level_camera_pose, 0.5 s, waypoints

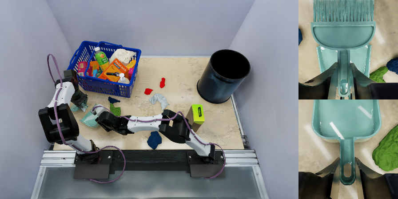R -250 918 351, -65 61 45, 57 1 82, 26. L -388 877 449, -24 96 16, 58 1 81, 21. Camera 978, 1 88 48, 100 -1 0
R437730338435561545557501582026 L403719362476596516558501581021

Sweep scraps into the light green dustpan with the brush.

R438730338435562544557501583000 L414713354505600495558501582000
